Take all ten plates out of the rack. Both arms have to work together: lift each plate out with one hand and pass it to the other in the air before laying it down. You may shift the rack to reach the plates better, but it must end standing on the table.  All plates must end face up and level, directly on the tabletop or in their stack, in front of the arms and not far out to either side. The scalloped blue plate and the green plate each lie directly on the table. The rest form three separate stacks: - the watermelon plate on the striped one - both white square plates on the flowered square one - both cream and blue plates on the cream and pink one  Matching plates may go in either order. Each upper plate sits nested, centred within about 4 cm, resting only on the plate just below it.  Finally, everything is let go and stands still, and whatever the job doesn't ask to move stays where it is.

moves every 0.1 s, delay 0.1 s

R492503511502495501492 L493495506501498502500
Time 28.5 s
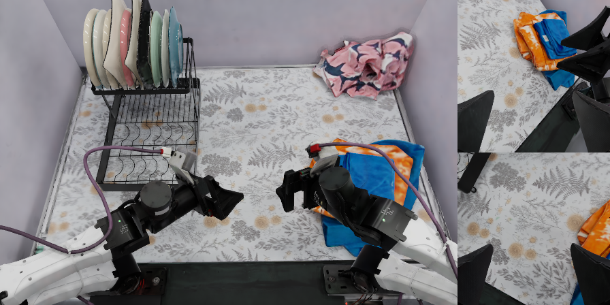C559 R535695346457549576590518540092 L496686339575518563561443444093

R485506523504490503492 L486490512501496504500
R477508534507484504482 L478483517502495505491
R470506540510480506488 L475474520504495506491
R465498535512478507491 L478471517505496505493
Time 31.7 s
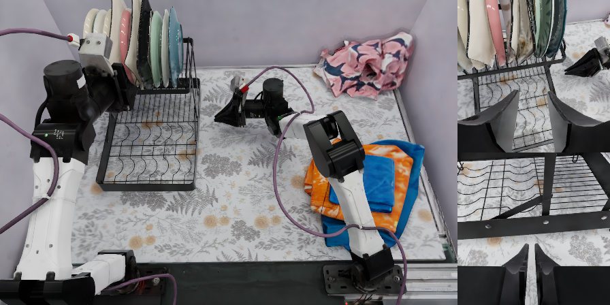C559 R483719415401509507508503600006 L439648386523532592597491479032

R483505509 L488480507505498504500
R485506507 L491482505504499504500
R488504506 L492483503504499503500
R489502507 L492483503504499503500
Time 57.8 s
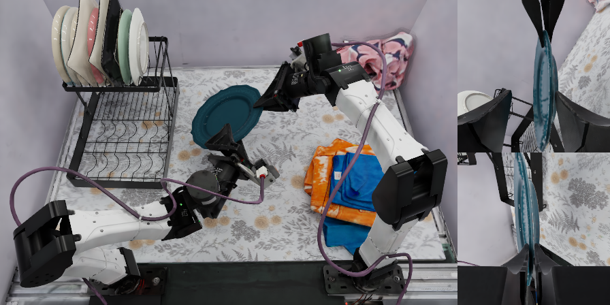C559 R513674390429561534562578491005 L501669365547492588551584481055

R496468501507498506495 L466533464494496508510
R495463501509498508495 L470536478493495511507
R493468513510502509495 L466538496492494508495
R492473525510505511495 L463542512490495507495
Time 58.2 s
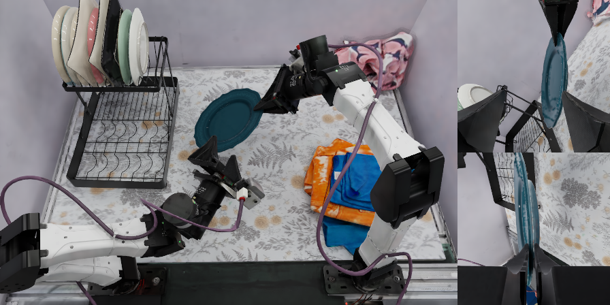C559 R513677390431564534565575489005 L494664354548484586559578481067

R492475529510506511495 L466547515489496507500
R491482537510509512495 L465544521488498504494
R492484540510511512495 L472544522487501502494
R492483545511513513495 L473549527486503502495
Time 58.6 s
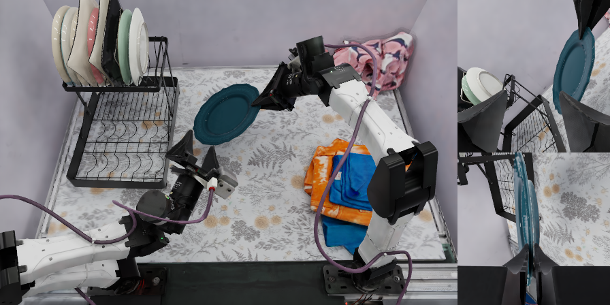C559 R512681397433563539563576487005 L480661358541478588570570485059

R492481550512514514495 L475551527484504501494
R492478553514515514495 L479552526483507500495
R492475552514515514495 L483554525481508499500
R492473553515515515495 L484556526480509498494
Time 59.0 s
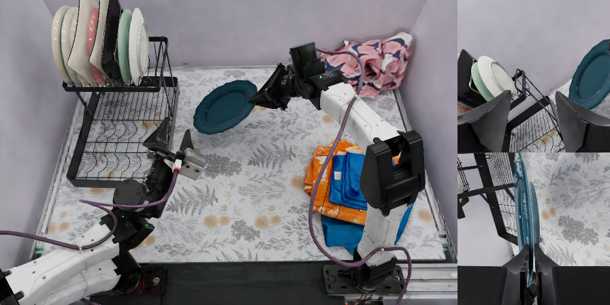C559 R511690408438562549560577479005 L467658366535470589579560489052

R492471554516515515495 L485558527478509496494
R493470556516515515495 L484558528477510494495
R493464546516512514495 L492557522477509495500
R494461546516512514495 L490553523478509492494
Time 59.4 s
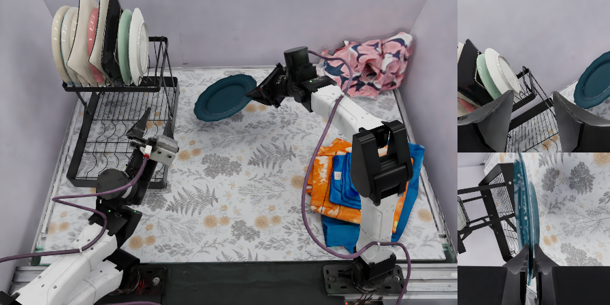C559 R511699420445560558555579472005 L456657373534467588584552487046

R493455547518512514495 L486552526478509489494
R492452553520513515495 L476551532477507486500
R492452552520511515495 L470548534477506483494
R491451548521509514495 L474543532478508481494
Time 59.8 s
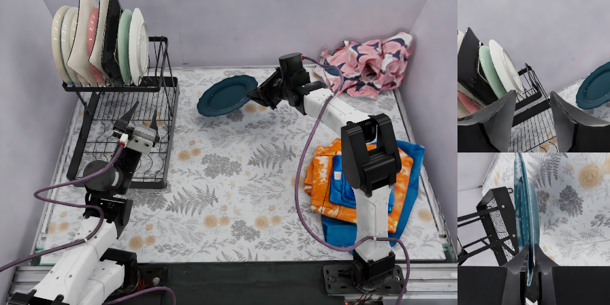C559 R512709428452560564551578465005 L447659379534466588588543482040

R491448543521507514495 L474536531480508479500
R490438536521505514495 L484530523482507483495
R490429531521503514495 L494525514485506487495
R489422526521502514495 L502526507486505491500
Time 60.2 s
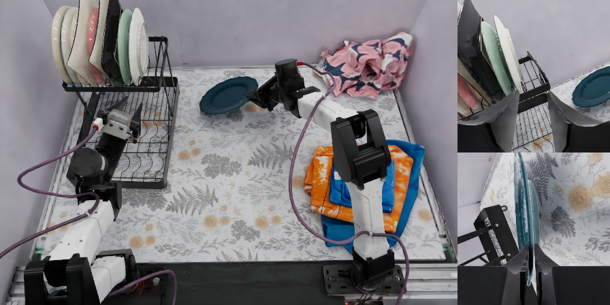C559 R512717434456560567549578462005 L439663387534468588592530475032

R489419524521501514495 L502531508485502493500
R489420524521500513495 L499535510483501494500
R489421522520500513495 L498537511483499494500
R490425521519500512495 L496537511483499495500
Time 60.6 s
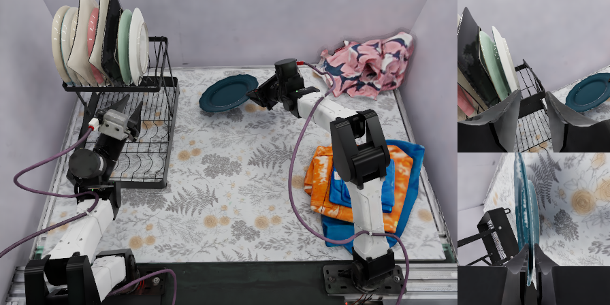C559 R512715436456558569547580463005 L440661386537466586592528472030

R491444519517499510495 L486533519483499491500
R494467514513499507495 L476527525485499489500
R496487510509498505495 L472521527487499488500
R498497506506499503495 L480511518492501490500
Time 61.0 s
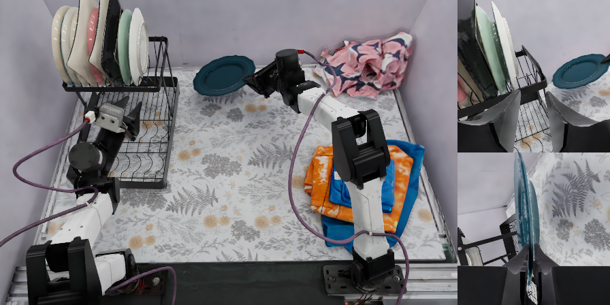C559 R509704441453546575540587472005 L436667392534473590594518470030

R498507506505499502495 L491503513497502493500
R498515506503499501495 L497500512499503496500
R499522507 L497502514498502498500
R499529506 L496504513497501499500
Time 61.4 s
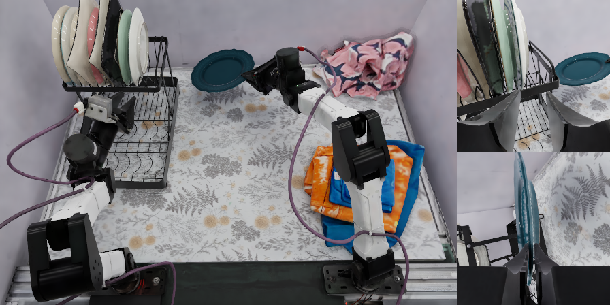C559 R508702442451541577538589477005 L432668397532473591595510469030

R500532505 L495504510
R501530505 L496505508
R501525504 L496507509
R501522505 L496508510497500499500
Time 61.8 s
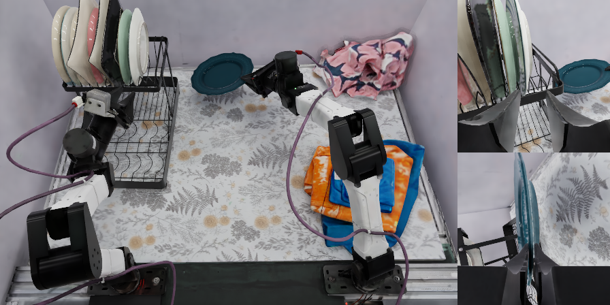C559 R508706443451542576539589476005 L431668400533472590595509469030

R501522505 L496507510
R501521504 L497507507
R502520503 L498506504
R502517502 L498505502
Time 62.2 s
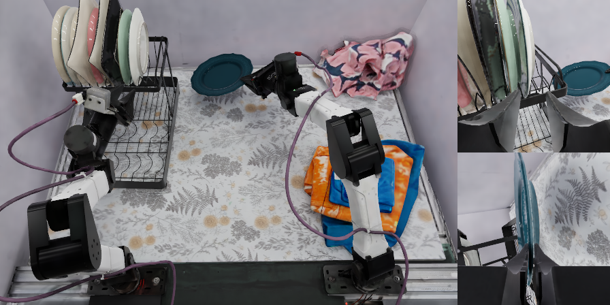C559 R507708444451541577538589476005 L431668402533472590595508468030

R502516502 L498505502
R502516502 L498506502497499501500
R502516502 L498506502497499501500
R502516501 L498507502497499501500
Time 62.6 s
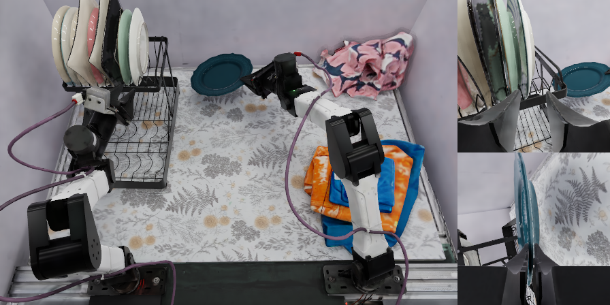C559 R507708444451541577538590477005 L431668402533472590594508468030

R503514500 L498507502496499500500
R503510499 L498507502497499500500
R503505499 L498506501
R502501500 L498503501
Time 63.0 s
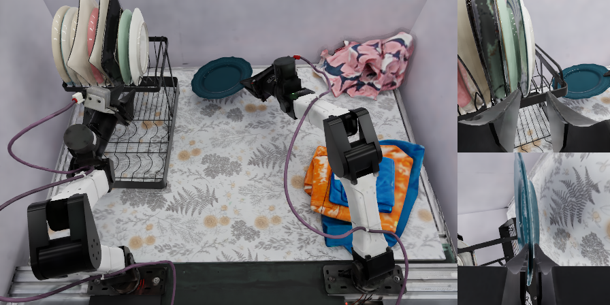C559 R507712444451542576538589476005 L431669403533474591595507468030

L498502500
L499501500
hold
hold
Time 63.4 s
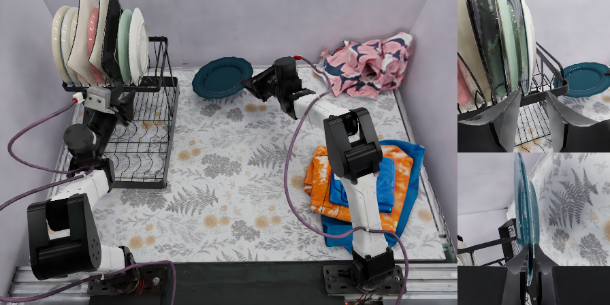C559 R508712445451541577538589476005 L430670403532474591595507468030

hold
R497507502 L501499504
R495514504500501498495 L502498507
R492523507500502497495 L503496512499499500500
R489530510500502496495 L504494515
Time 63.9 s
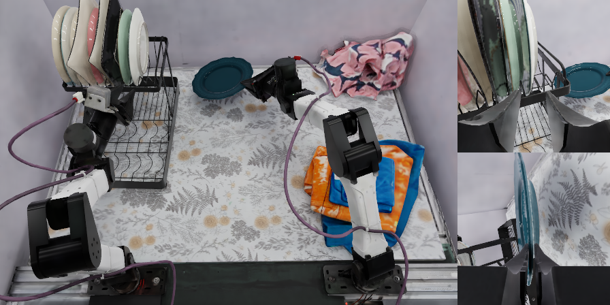C559 R508714445451541577539589477005 L430670404531475591595507469030

R490529512501503496495 L507493516
R489522512502503496495 L509495516499500501500
R489510510504502498495 L509498514
R491504508505502499495 L509498513
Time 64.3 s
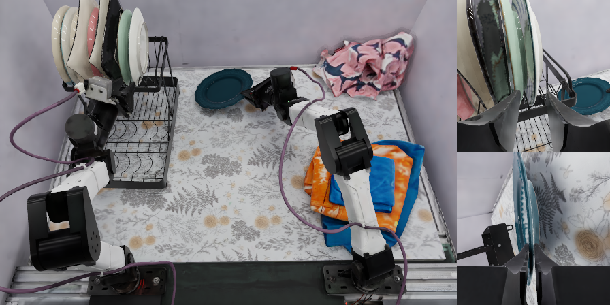C559 R508727446454546576541587473005 L430667408530475592595508471030

R495509505503502499495 L510498512
R498514503 L511497512
R499518501 L511497512
R500523499 L510496512
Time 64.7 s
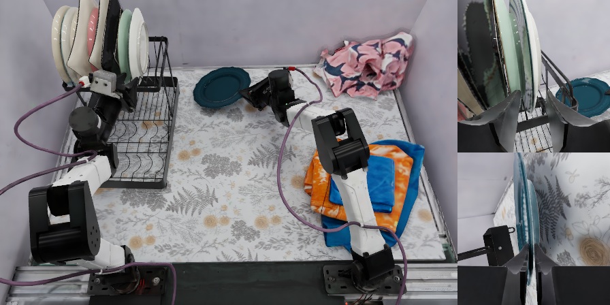C559 R506728448453542578541588477005 L432667412531476592595508471030

R501527498498501497495 L510496512
R502531496497502497495 L510496512
R504536495496502496495 L509496510
R505541493495502496495 L508497509
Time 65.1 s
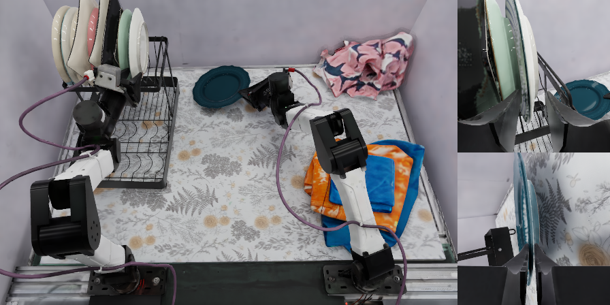C559 R506729449453538579539590480005 L434666415531476592595508470030

R506542493493502496495 L505498506
R505544492492502495495 L504498504
R504542491491502494495 L501498502501500499482
R504541490490502494495 L499498502501500499482
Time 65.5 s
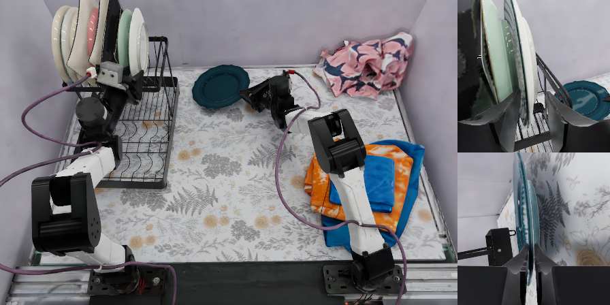C559 R506730449452534581538591484005 L435666417531476592595508470028

R503537490489502494514 L499497502501500499483
R502535491489502494513 L500496501501501500494
R504532490488502491524 L500495500501501500495
R506530490487502489513 L501495499
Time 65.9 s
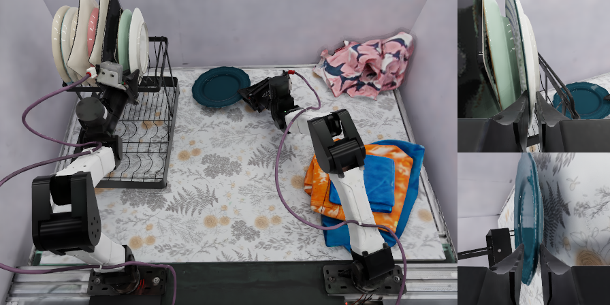C559 R506730449452534581538591484019 L435667417530477593595508471007

R510529488485502486517 L501491498501502499493
R514525487483502483509 L500488498501502498493
R516519487485503482509 L500481498501502497494
R517510487487503483500 L500474498502502497494
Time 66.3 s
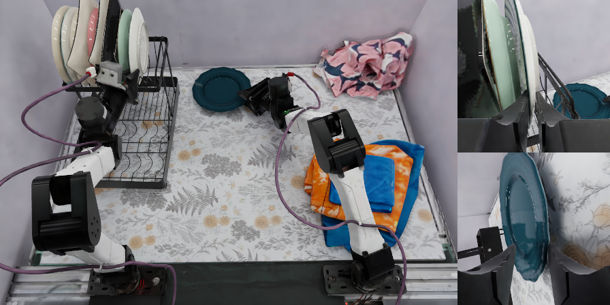C559 R507735448453542578543588478037 L435667417531477592595507470007

R518505486489503486500 L501464497503501497494
R519507485490503488500 L502455496504501497494
R519508483490502490500 L503446494506501498494
R522508482491502491500 L505437492508500499494
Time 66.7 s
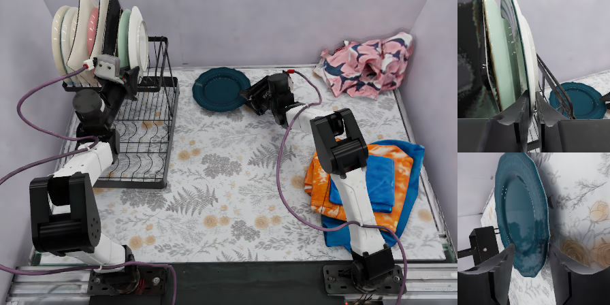C559 R508733447456546577547585477040 L435665419532482593595503468006

R526499481491503491500 L507427489512500499495
R523499484491502492500 L507429488515500499495
R523493482491502492500 L508419486519500500495
R518506482489501492500 L508421486520500500495
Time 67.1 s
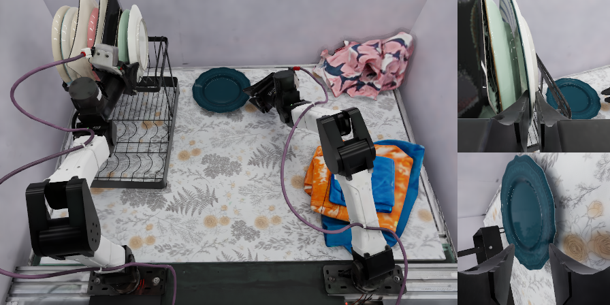C559 R512726446457544579547585478040 L435663419531489594595499468006

R515521480487501491500 L507423485521500500495
R512532480485501491500 L507425484523500501495
R511538479484501490500 L506429484523501501495
R511538479484501490500 L506430484523501501495
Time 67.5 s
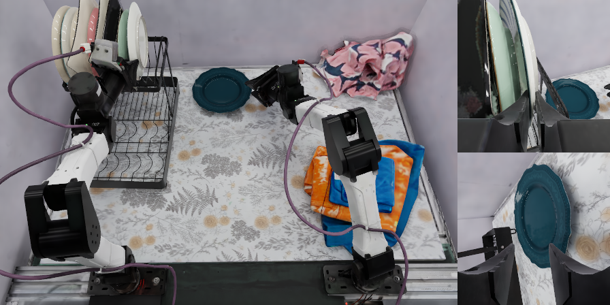C559 R513720447457541580546586481040 L435661420531490595595498469006

R517524476484501491500 L509419483524501501495
R516522477485501491500 L509421484523501501495
R519502478487501493500 L511420484523501501495
R519493482490501494500 L507434487520500501495
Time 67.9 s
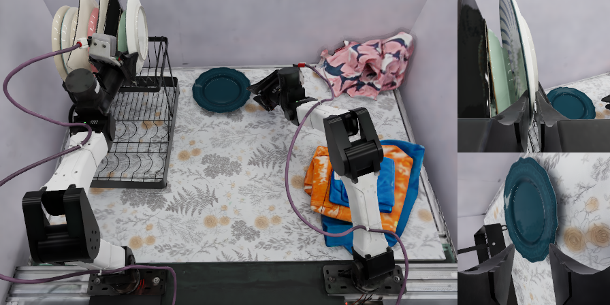C559 R515723444458546578550584477040 L437651418532483593595500468006

R518494482490501495500 L506449490516500501495
R515505483489501495500 L504463493512500501495
R510518484488500495500 L503470494511500501495
R507528483486500495500 L502473494510500501495
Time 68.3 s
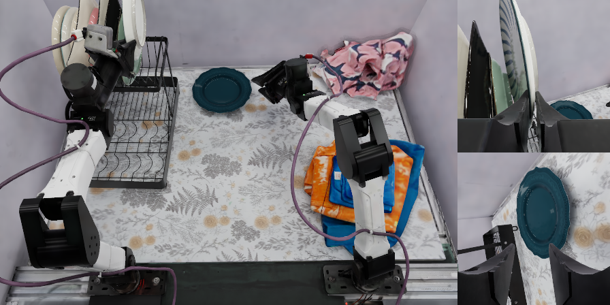C559 R519713443459544580549584479040 L439642417532477592595503468006

R506530484486500495500 L502474494510500501495
R506529485487500495500 L502473494511500501495
R506527485487500495500 L502473494511500501495
R506525486488500496500 L502473494511500501495
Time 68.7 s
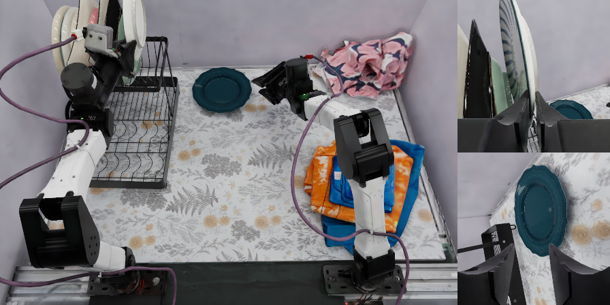C559 R519714442459546579550583477040 L439643417532477592595503468006

R505522488490500496500 L501474494511500501495
R504517490492500497500 L500477494510499501495
R503512493494501498500 L500481495508499501495
R502508496496501499500 L500487496506499500495
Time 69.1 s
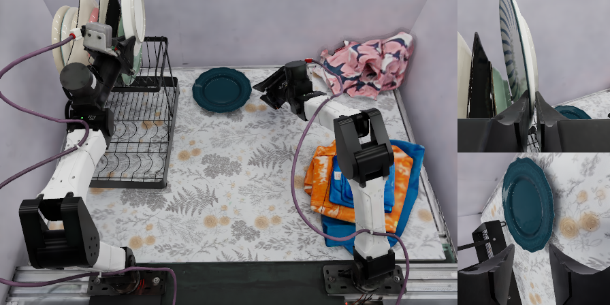C559 R520719440461553575553580471040 L439638416532472591595505468006

R501504498 L500494499
hold
L499506502
R500498501 L499508503497500500495
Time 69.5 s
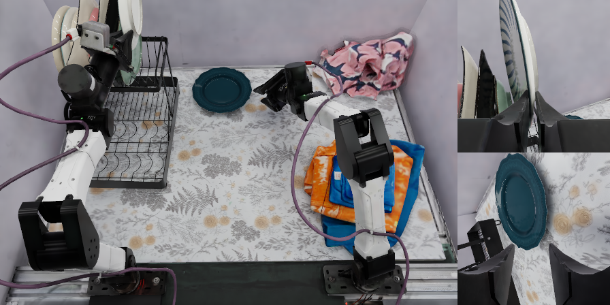C559 R520720439461556573553579469040 L439634415531466589595507469006

R499498501 L499509503497500500495
R499498501 L500509503497500500495
R499498501 L500509503497500500495
R500498502 L500509503497500500495
R500498501 L500509503497500500495
R500498501 L499508503497500500495
R499498501 L500508503497500500495
R499498501 L500508503497500500495
R499498501 L500506502
R500498501 L500505502
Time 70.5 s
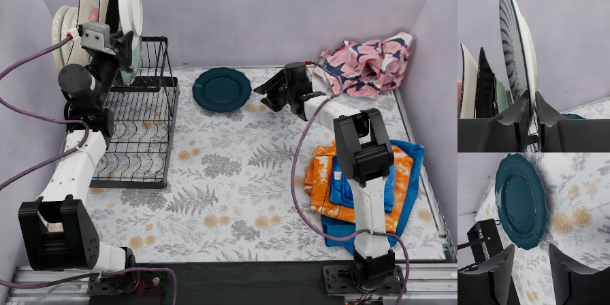C559 R520720439461556573553579469040 L439634415531468589595507469006

R500498501 L500503501
R500498501 L500502501
R500498501
R500498501
R504490490501499500500 L512503495500501501495
R508481478500498499500 L524503490499501502495
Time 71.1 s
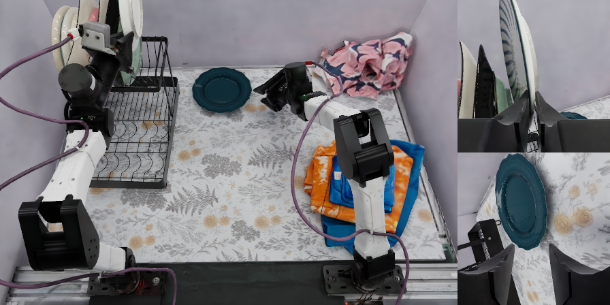C559 R520720439461555574553579469040 L439635415531469590595506469006

R508480477 L526504489
R509470475501498499505 L527507482500503505495
R511471472500497499505 L522507476502503508495
R513479463497496498505 L520505471504502510495
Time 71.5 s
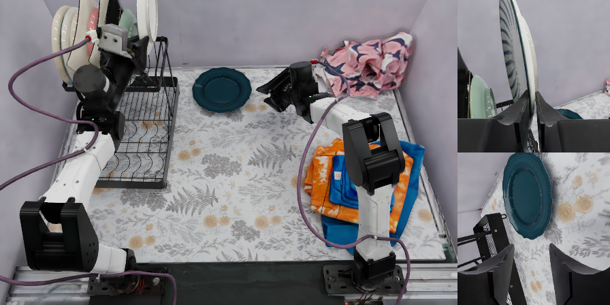C559 R523712433461554575553580470042 L448638414536472589593508465006

R511488469496496497500 L516500475505502508495
R511488468496496497500 L517500474506504510495
R510489466495495497500 L517503474507505512495
R512491461494495496500 L518507472507506514495
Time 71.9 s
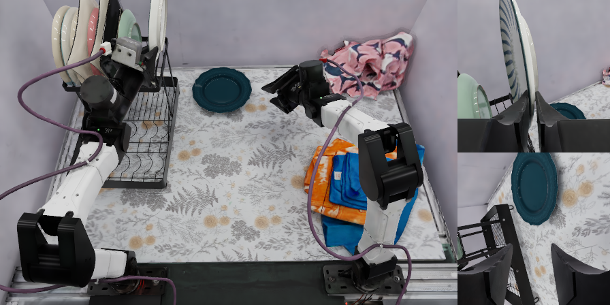C559 R526704424460553575552580471045 L454641408540473588592517463006

R513485459495495496507 L523508469508509516495
R513483459495494496507 L526506467509510516495
R513484457495494496505 L527507466509510517495
R510494466494495496500 L521504473507508513495
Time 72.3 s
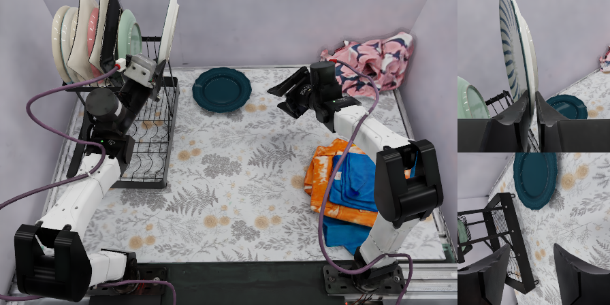C559 R530694414459553574553580472051 L460645401548475584586530459006

R510497465493495496500 L520506474507508514495
R511498464492494496500 L519510475507508514495
R513496459492494495500 L522516472506509516495
R511497465493495496500 L519515476505508513495
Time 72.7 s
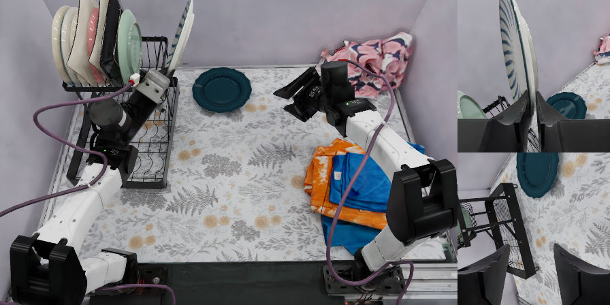C559 R533687405457554572554579473051 L465646394556477579579543456006

R510494464494495496507 L518517477505509514495
R509496463493494496507 L516520478506509515495
R512496459491494496505 L517525477506509516495
R510499466492495496500 L516521480505508513495
